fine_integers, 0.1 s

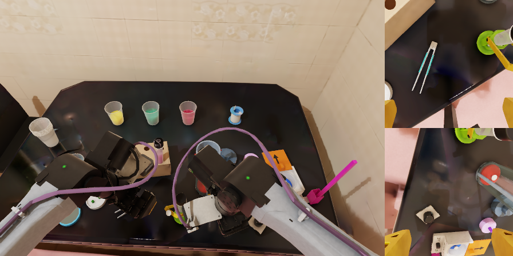R 178 -90 197, 24 4 -97, 88 40 23, 68. L 207 141 185, 30 -20 -93, -51 -86 2, 93. Camera -61 -31 788, 64 4 -77, 7 -100 0
17835,-9010,19692,16048,24773,2431,6825,20674,14059,18531,28712,-7760,5312,9253

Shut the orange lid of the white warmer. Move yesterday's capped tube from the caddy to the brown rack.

17893,-10297,18527,17429,24115,2058,6820,21368,12084,19162,29007,-7460,5857,5248
